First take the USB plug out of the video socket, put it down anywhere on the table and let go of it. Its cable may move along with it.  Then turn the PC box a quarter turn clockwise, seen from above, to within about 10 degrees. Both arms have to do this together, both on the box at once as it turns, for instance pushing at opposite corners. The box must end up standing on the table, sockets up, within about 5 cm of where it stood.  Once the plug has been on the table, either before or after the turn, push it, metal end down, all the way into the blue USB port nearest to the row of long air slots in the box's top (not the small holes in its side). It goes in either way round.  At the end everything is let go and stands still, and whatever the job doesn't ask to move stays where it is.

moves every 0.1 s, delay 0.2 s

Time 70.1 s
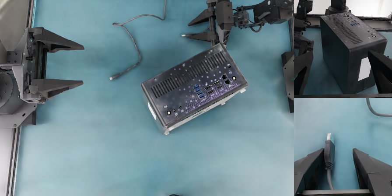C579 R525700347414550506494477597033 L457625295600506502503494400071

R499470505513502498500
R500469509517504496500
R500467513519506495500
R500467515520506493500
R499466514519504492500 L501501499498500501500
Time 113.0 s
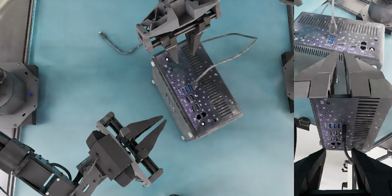C579 R511629297523586455587503550030 L500630267574524563566497425005

R497502506
R497502506
R498502505
R499501503
hold
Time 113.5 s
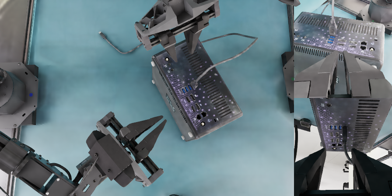C579 R511629298523586455587502549030 L500630267574524563566497425005

hold
hold
hold
hold
hold
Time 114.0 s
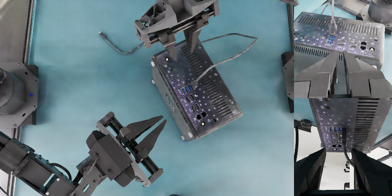C579 R510629299523586455587502548030 L500630267574524563566497425005

hold
hold
hold
hold
hold
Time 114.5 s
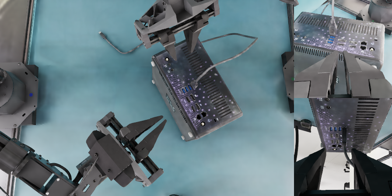C579 R510629299523586455587502548030 L500630267574524563566497425005

hold
hold
